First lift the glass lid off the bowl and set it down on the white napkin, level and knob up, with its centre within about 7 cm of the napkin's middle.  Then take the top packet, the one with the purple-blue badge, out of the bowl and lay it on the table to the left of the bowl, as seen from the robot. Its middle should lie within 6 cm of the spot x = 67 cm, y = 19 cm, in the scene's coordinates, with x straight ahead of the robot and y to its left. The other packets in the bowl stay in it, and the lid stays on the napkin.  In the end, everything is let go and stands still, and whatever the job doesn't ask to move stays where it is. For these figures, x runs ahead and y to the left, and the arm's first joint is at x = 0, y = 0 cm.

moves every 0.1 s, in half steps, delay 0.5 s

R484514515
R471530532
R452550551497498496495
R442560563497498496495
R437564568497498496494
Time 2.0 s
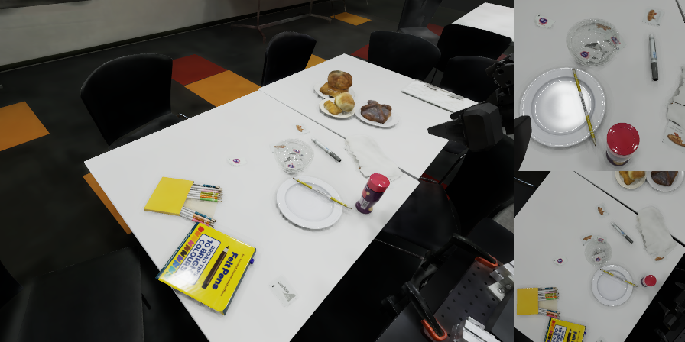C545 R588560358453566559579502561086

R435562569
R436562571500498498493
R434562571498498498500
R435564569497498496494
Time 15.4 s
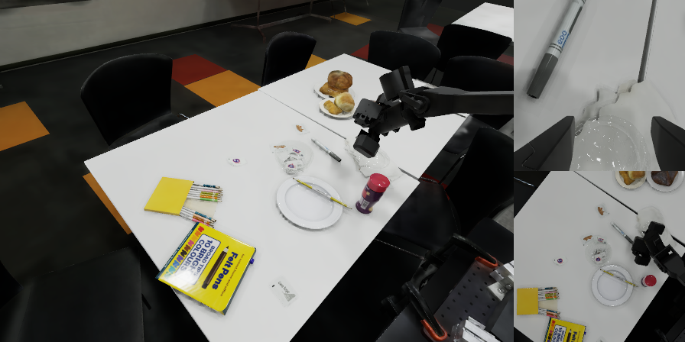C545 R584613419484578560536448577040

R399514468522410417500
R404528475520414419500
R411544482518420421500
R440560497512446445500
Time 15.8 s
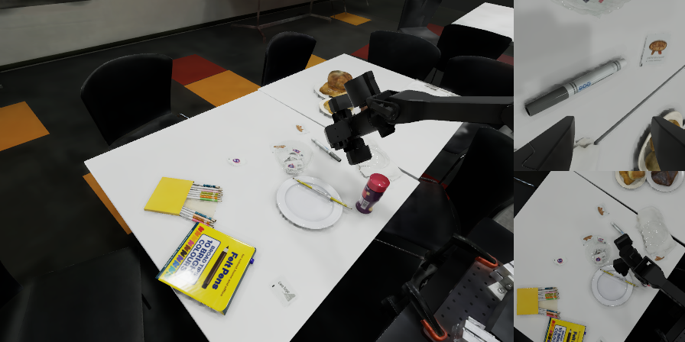C545 R567613413486577562463438569040

R467568508506468466500
R488542510502488487500
R497512505
R498496500
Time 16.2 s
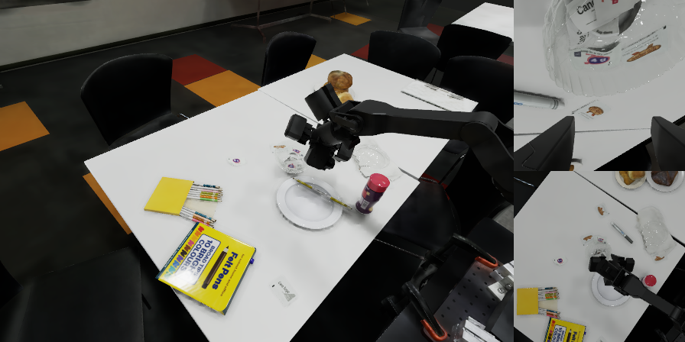C545 R545618407489575565403477510040

hold
hold
hold
R496516509
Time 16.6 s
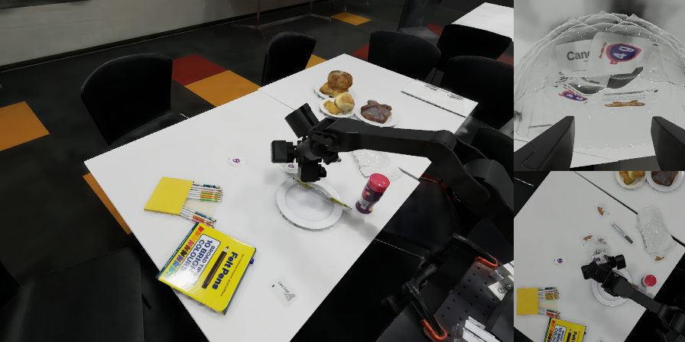C545 R540629407491575565401498488040

R495534519500502500500
R497538517
R500530512500504502500
R501522504
R502522500498500500500
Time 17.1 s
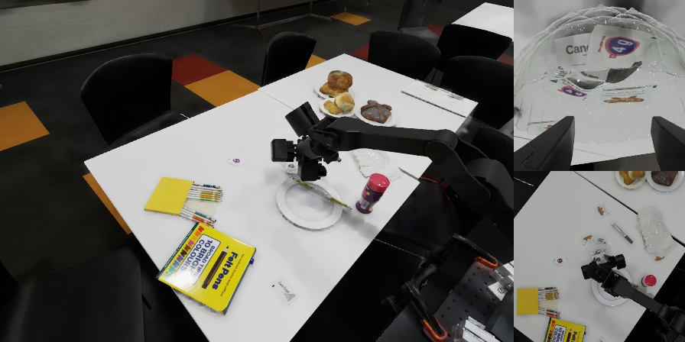C545 R540629408490575566401498488040

R504520497
R502520498
R504524497
R504526497
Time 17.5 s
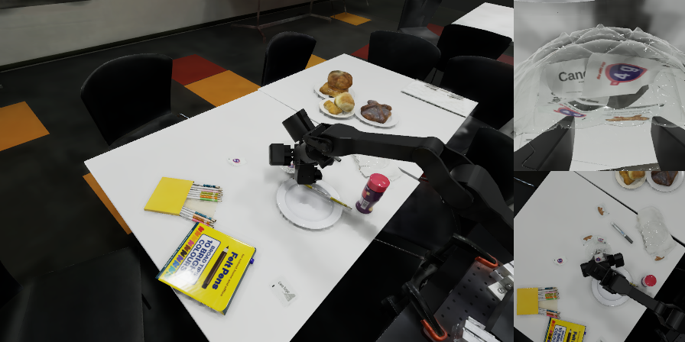C545 R539635410491575566401497490040

R504522497
R505520495
R505518495
R505518495
